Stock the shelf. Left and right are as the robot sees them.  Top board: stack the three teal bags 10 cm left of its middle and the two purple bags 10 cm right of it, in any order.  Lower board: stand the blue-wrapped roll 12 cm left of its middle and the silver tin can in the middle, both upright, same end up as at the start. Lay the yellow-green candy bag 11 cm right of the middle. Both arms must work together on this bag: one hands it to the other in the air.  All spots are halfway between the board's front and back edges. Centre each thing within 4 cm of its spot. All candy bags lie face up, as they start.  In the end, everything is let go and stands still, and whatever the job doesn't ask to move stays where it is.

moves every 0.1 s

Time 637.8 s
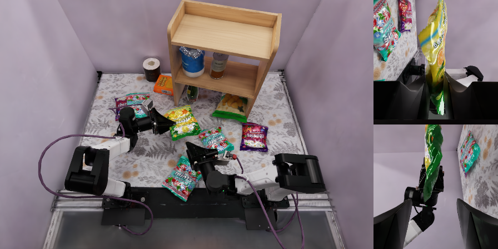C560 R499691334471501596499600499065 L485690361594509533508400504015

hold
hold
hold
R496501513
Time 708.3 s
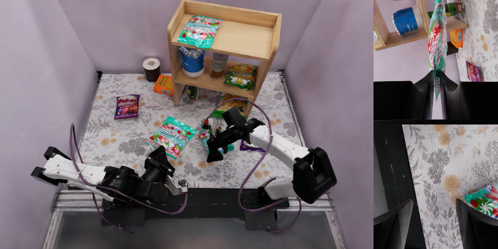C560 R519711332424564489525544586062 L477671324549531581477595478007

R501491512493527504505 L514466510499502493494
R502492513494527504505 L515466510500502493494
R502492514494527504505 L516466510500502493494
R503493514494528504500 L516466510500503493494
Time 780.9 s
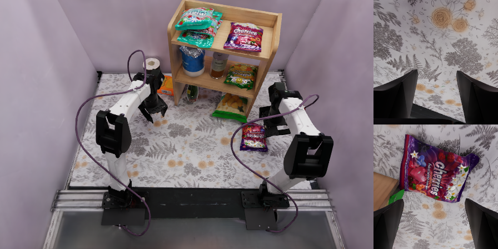C560 R588712365521597508502508400090 L460712381489599513580501560058

R491526500494516515500
R492523499494513513500
R493521498494512511500
R495520497494511510500
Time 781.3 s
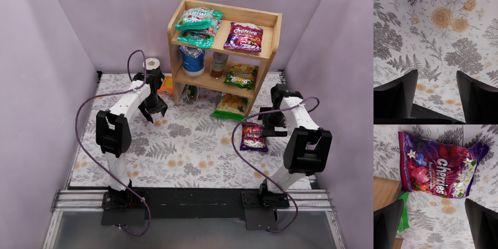C560 R586716366511599506491507401090 L460712381489599513580501560058

R495520496494510509500
R495517495494508507500
R496517495494508507500
R496518495493508508500
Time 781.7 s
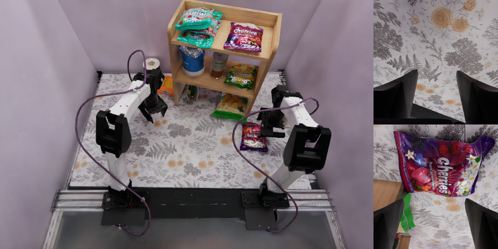C560 R585719368505600504482505402090 L460712381489599513580501560058

R497518494493507507500
R497516493493506506500
R497513492494504504500
R498511491494503503500
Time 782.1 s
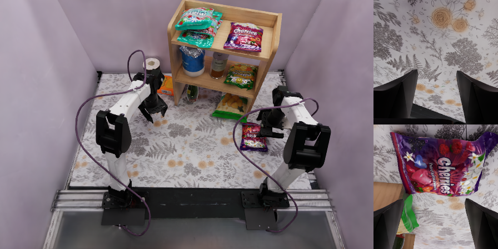C560 R585720369501600504478504402090 L460712381489599513580501560058

R499511491494502502500
R499511490494502502500
R499510491494501502500
R499506493496501501500
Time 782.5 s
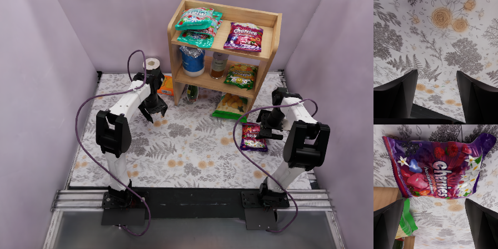C560 R585722367499600500477500403090 L460712381489599513580501560058

R499502496
R499500497
R499499498
R500499498
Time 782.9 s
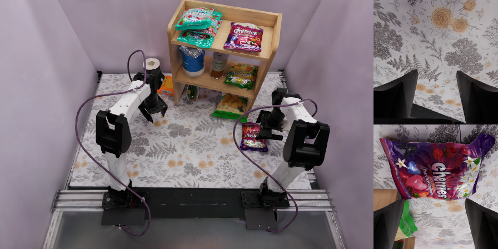C560 R585723367499600499476499403090 L460712381489599513580501560058

R500499498
hold
hold
hold
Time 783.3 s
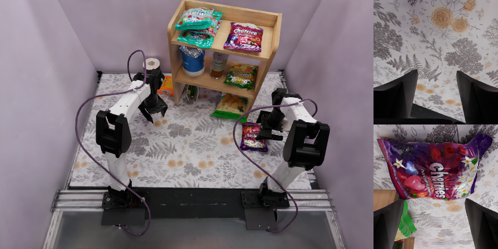C560 R585723366499600498476498403090 L460712381489599513580501560058

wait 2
R497510501 L500501500500503499500
R494521502501499500500 L500502500500505499500
R495531502 L501503500500508499500
R496535505 L501504500500510498500
R498530509504499500500 L501505500500512497500
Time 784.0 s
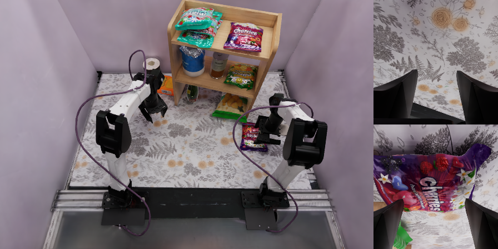C560 R584730364499600495476495403090 L460712381489599513583502556058

R498524511505500499500 L502506500500513497500
R491521504502498501500 L502506500500514496500
R484519499501496503500 L503505501501514496500
R471516491499492504500 L503505501501514496500
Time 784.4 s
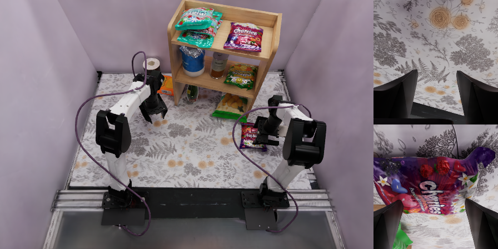C560 R583733365498600499477499403090 L460714381491599513589502545058

R460516482498488506500 L503504501501514496500
R464515481496489505500 L503502501501510496500
R460515474495488506500 L503502501501510496500
R458515470494486505500 L502502501501510496500
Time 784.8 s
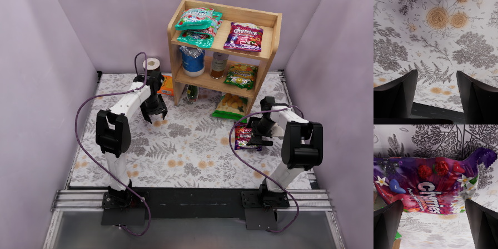C560 R574733364496600503487503401090 L460715381494599513593501535058

R460514468493486504500 L502503501501509496500
R455514466493483503500 L502503501501510496500
R456514466493483502500 L503503501502511495500
R466514469493486501500 L503502501502509496500
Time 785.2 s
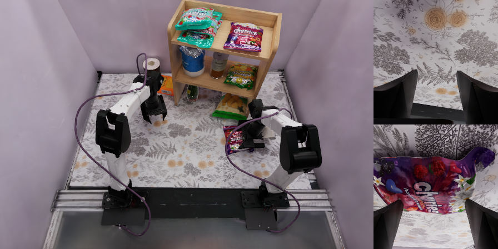C560 R561733360493600504502504400090 L460716381496599513596500527058

R465514469493485500500 L503502500502510495500
R464514470494484500500 L504500501502510495500
R471514472494486499500 L503500501502509495500
R467514472494485499500 L503500502502510495500
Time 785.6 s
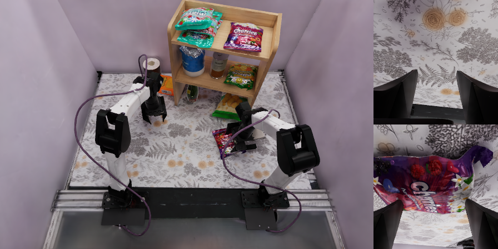C560 R550733356491600503517505402090 L460717381498599513598499519058

R466513474495484499500 L503501501502511495500
R473513477495487498500 L503500501502509496500
R468513479495485498500 L504501501502510496500
R466513482496484498500 L504500501503511495500
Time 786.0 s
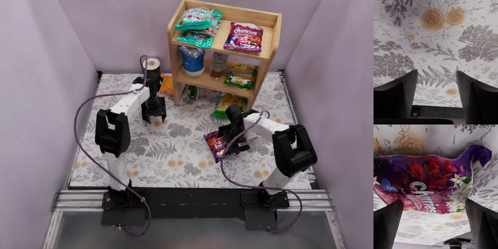C560 R542733353491600503528505404090 L460718381500599513599498512058

R472513485496487498500 L504500501502509495500
R468513485496485498500 L504501500502510495500
R467513488497484497500 L504500501503510495500
R473513490497486497500 L504500501503509495500
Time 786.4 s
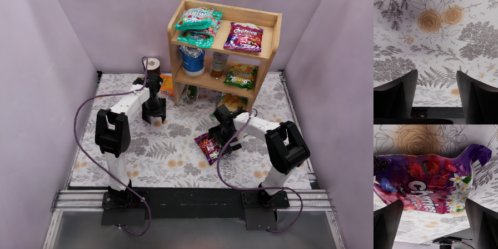C560 R530734351490600502543506410090 L460719381502599513600497503058

R468513490498483497500 L504500501503510495500
R468513491498482497500 L504499502503511495500
R474513493498485497500 L504498502503509495500
R469513494499483497500 L504499501503509495500
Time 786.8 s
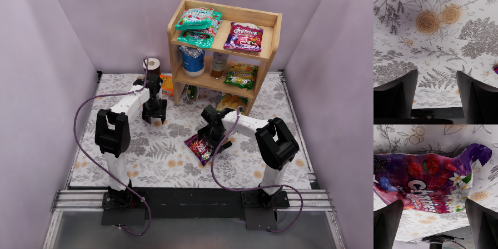C560 R520734350490600501555506416090 L460720381505599513600496494058

R468513496500482497500 L504500501503510494500
R474513496500485497500 L504499501502509495500
R469513498501482497500 L504499501503510494500
R468514500501482496500 L505499502503511494500
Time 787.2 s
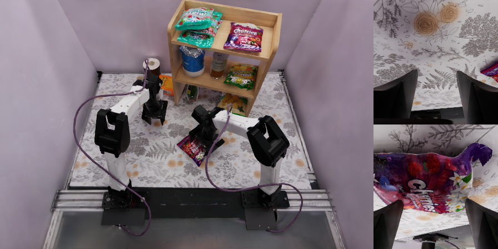C560 R511734351490600500565506424090 L459721380507599512599495487058

R472513502501484496500 L505499502503509494500
R468514504502483497500 L505499501503510494500
R468514505502482496500 L505500501503511494500
R474514506502484496500 L505500500502509495500
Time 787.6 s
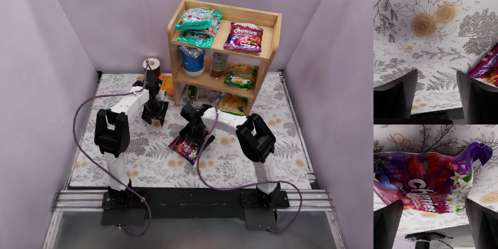C560 R500733353491600499575506435090 L460722380509599512597493478058

R471514507503483497500 L505500501502510495500
R473514506503484496500 L506500501503511494500
R474514508503485496500 L506501501503513494500
R477514508503486497500 L506502500503514494500
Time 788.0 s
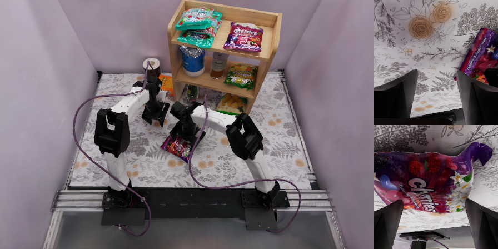C560 R491733355491600499583507445090 L460723380511599511595492469058

R491510503502490496500 L507501500503514494500
R501506501502493494500 L508501500503514493500
R507493499501496493500 L508501499503514493500
R510481498501496492500 L509501499503514493500
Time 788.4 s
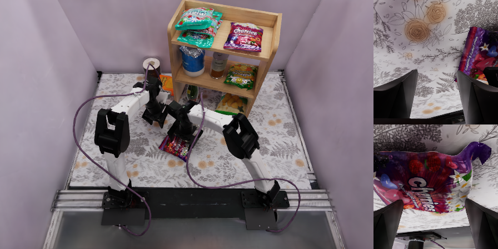C560 R490733355493600498586505449090 L460724380514598510590491458058

R510471498500497492500 L509500499502513494500
R508467498501497494500 L509498500503512494500
R507470498501497495500 L509498500503510494500
R508476497500497495500 L509498500502509494500
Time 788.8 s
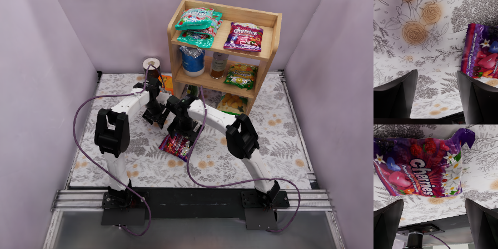C560 R491724355497600498586502449090 L460725379516598509586490451058

R506484497501497496500 L509498500502507494500
R506487498503493496500 L509498499502507494500
R507491498505490496500 L509499499502507494500
R507489499506487497500 L509499499502507494500
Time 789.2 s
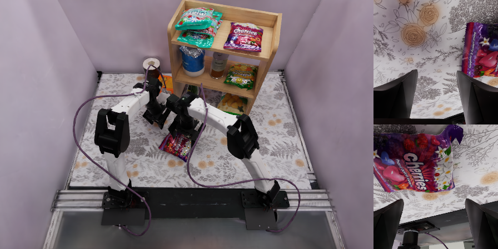C560 R494721354501600497588498452090 L460725380518598508583490446058

R505487500508487498500 L509499499501507494500
R504486501508488499500 L509499499501506494500
R505485501509486499496 L509499499502507494500
R507484500511483500500 L510500498502509494500
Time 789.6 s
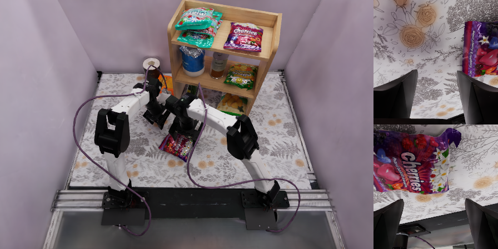C560 R495721353504600500592496461088 L461725379519598508581489442058

R507483501511482500500 L510500498501510494500
R503483503510486501500 L510500498501508494500
R498484506509490503500 L510499498501506494500
R497488506508494503500 L510499498501504495500
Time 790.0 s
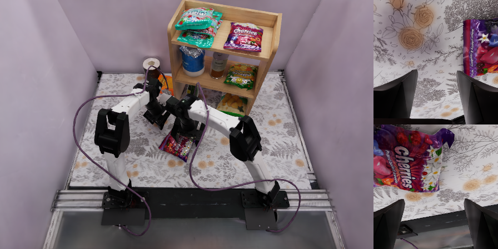C560 R498719352506600503595495471087 L461725379520598507578489438058

R497489506507496503500 L510499498501503495500
R496488506507497503500 L509499498501502495500
R496487506507497503500 L508499498501502495500
R496488505506497503500 L507498499501502496500
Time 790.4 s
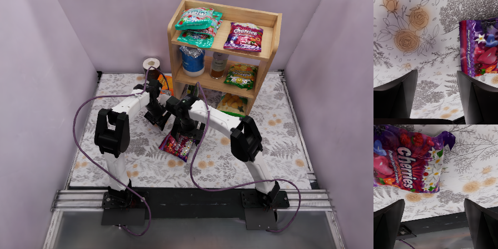C560 R498718353505600507596497473087 L462726379523597506576486437058

R497492503504498502500 L505496501
R498498502 L503496502
R500502501 L501498501
R500504500
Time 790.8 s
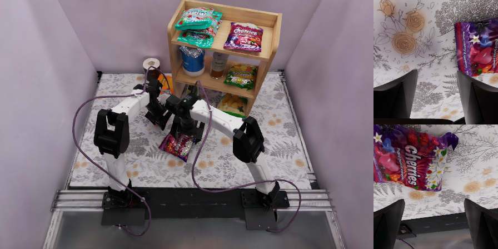C560 R497716354503599510597500474087 L463725379525596507575485436058

R500504500
R500503500
R500504499
R500503500
R500503499
R500503500
R500503500
R500503499
R500503499
R500503500
R500503499
R500502499
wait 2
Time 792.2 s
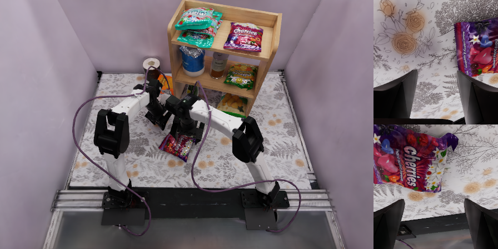C560 R497717354503599510597499474087 L463725379525596507575485436058

R503499499503493499500 L501500500500503500500
R506499499506486498500 L502501500501506500500
R510499498509480497500 L503502499501510499500
R510495499512476498500 L504503498501512499500
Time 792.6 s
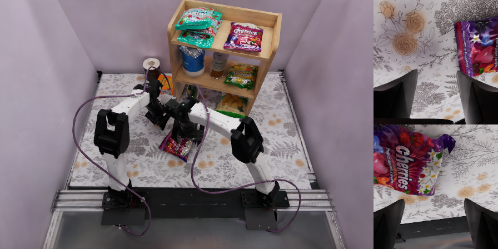C560 R499720352507599510598495482087 L463725379525596507573486433058

R509486502515474500495 L506504497501513498500
R507481506517473502495 L507504496500514498500
R506482508517473502495 L508505494500514497500
R506486508517473501500 L508505494500515497500
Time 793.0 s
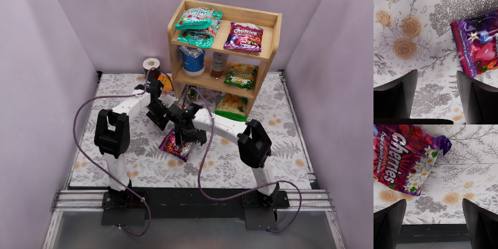C560 R503720350505598522599493509082 L464725379527596506564487424058

R505488509517473500500 L508506493499515497500
R504489509517473500500 L508507492499515497500
R503487510517473500500 L508507490499514497500
R502486511517473501500 L508507489498514497500
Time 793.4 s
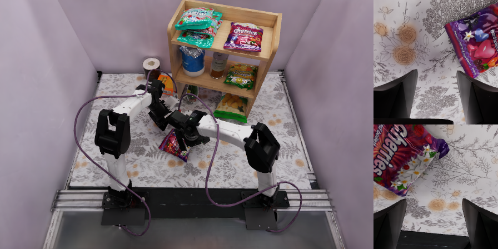C560 R506721349502595530595488530081 L466725379529596505555488417058

R501486511517474501500 L508507488498514497500
R501486511517474501500 L508507487498515497500
R500486511517474500494 L508507485498515497500
R499486510517473500494 L508508484497515497500
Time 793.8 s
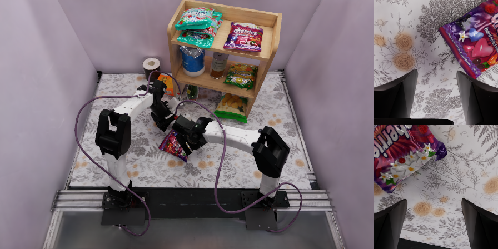C560 R509721349496591540583481553078 L468726378531595503542489410058

R499486510517473500495 L507507483497514497500
R499486510517473501500 L507505483497514497500
R498485510517474501500 L507505482497514497500
R497485510518474501500 L508504482497514497500
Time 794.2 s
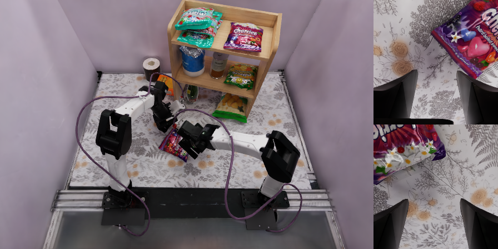C560 R512722349488588547566472570075 L470726377532595501531490405058

R495485509518474501500 L508504482497514497500
R495485508518474501500 L508504482497514497500
R495485509518474501495 L507504481497514497500
R495484509518474501495 L507504480497514497500
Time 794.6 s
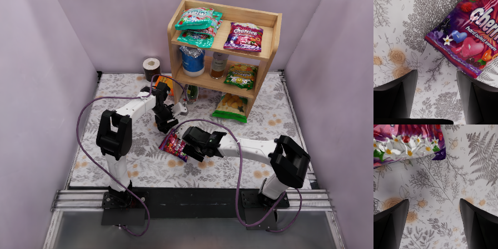C560 R514723349480583552546462580072 L472726375534594498519492402058

R494484508518474501495 L507504480497515497500
R493484506517473501500 L507504481497515497500
R492485505517473502500 L507505481497514497500
R491486504517473502500 L507505480497514497500
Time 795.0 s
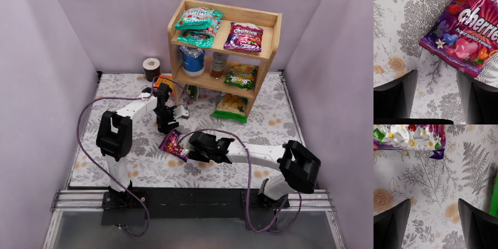C560 R516723349471578555524450583069 L474725374535594496506493400058

R490486502516473503500 L507505480497514497500
R489486502516472503500 L507504480497514497500
R489485501516472503500 L507504481497514497500
R489485500516472503500 L506505480496514498500
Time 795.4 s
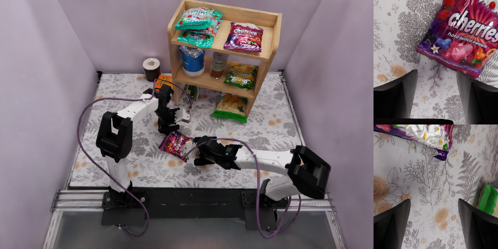C560 R518724347461574555501441581069 L476725372536593494493496400058

R489486500517473503500 L506505480496514498500
R489487500517473503500 L506505480496514498500
R490487499517473503500 L506505480496514497500
R490486500517473503500 L506505480496514497500
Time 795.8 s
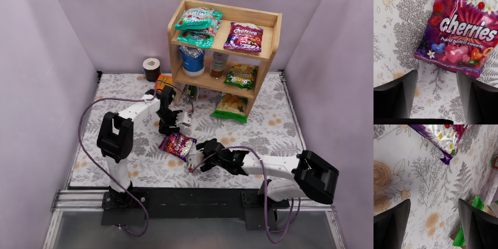C560 R519725345451570552479433571069 L478725371536593491481498402058

R490485499517473503500 L506504479496514497500
R490486498517472503500 L506504478496514497500
R490487496518472503500 L506504478496514497500
R490488495517473503500 L506505478496514497500
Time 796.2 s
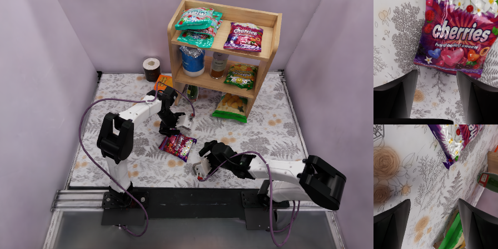C560 R520726344444567548464427558069 L480725369536592489470500405058

R488486497514479504500 L504505481495510498500
R488485497514480505500 L503506481495510498500
R489486497514480505500 L503506481495510498500
R492487496512483505500 L503506481495509498500
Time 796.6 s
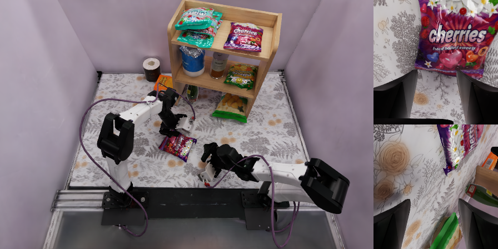C560 R520727342437564543451424542069 L481725368536592487460502408058

R491487496511485505500 L503506480495509499500
R490485497510486506500 L503505480495509499500
R491486498508489506500 L502505481495507499500
R492487500506492506500 L500505483494504499500
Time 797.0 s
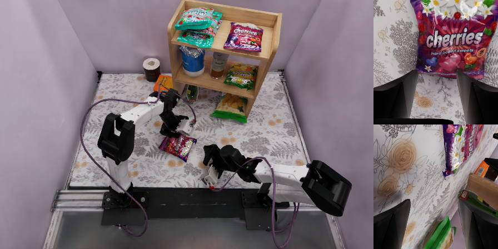C560 R520727341433563540446422532069 L483725366536592485454503411058

R491486500505494507500 L499505484494502499500
R491486501504496507500 L498506484493501499500
R493487501504497507500 L498506485493501499500
R493488501503497507500 L498506485493501500500
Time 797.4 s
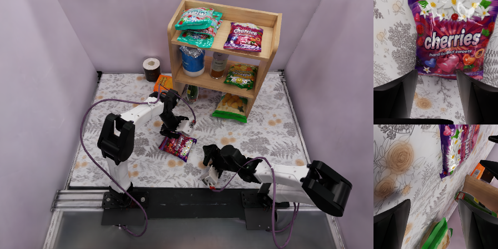C560 R519726341431561539447421529069 L483725365536592483453502412058

R494489501503498506500 L498505487494501500500
R495492501502498504500 L499503491496500500500
R497495500 L500502495
L500501498
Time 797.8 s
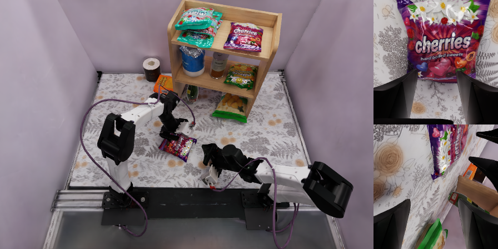C560 R518723341428557539450418526069 L482726362536591479453499412058

hold
R501502500
R502503500
R502502500
R501502500
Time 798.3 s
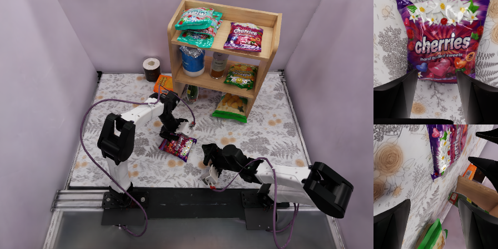C560 R518723341427557539450418526069 L482726362536591479453499412058

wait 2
R486501504 L491500503
R472502509499502499500 L482500505500501500500
R473500510 L483500504
R464490515502503503500 L477500504
